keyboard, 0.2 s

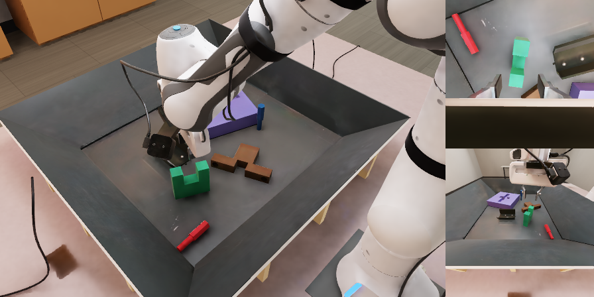R -85 631 615, 0 100 -1, -45 1 89, 52. Camera 803, 0 72 70, 100 0 0

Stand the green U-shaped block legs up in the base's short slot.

> f17 s2 e4 x1
